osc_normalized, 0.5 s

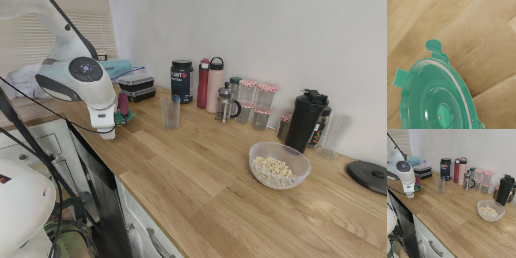R 355 338 50, 33 57 -75, -39 -64 -66, 9. Camera 83 -343 394, 65 58 -49, 68 -74 3

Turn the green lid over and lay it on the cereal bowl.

[0.065, 0.007, 0.460, -0.318, 0.244, 0.047, 1.00]
